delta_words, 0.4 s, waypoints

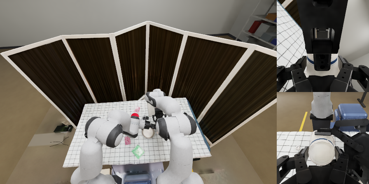R 173 969 478, 6 58 -81, -100 0 -7, 54. L 177 989 452, 98 15 -15, 4 -82 -57, 64. Camera 1158, -2 73 68, 100 3 0

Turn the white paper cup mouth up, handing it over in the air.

R left 1 up 7 away 11 tipaway 0 close 1 L right 0 tipaway 0 open 1
